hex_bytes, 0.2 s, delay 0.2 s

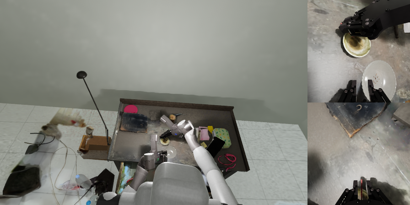R 98 1168 590, -55 82 15, 58 25 77, 17. L 110 1173 463, 45 73 51, 89 -44 -15, 23. Camera 1203, 2 78 62, 100 -3 0

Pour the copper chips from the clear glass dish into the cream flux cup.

8017FC83E800800800C4E8027FE8427FF8027FAAEE
